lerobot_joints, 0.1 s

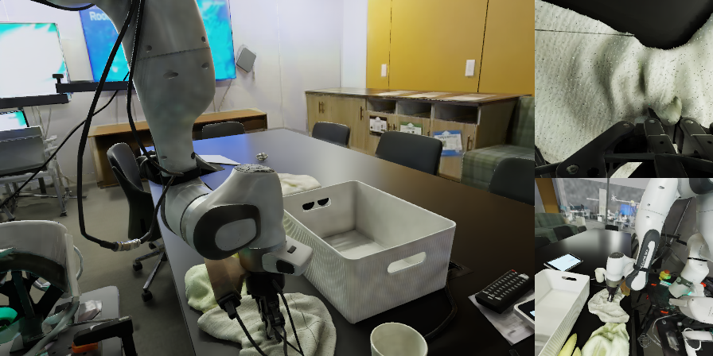R joints 9 35 0 -138 -4 174 17, 466 73 20, 1 0 -100, 10 100 0, 14. Camera 276 -446 520, 35 89 -30, 92 -39 -6
{"j1.pos": 8.7, "j2.pos": 34.8, "j3.pos": -0.5, "j4.pos": -137.7, "j5.pos": -4.1, "j6.pos": 174.0, "j7.pos": 17.3, "grip.pos": 16}

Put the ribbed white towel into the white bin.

{"j1.pos": 8.1, "j2.pos": 29.1, "j3.pos": 0.0, "j4.pos": -140.6, "j5.pos": -4.0, "j6.pos": 170.9, "j7.pos": 17.0, "grip.pos": 0}
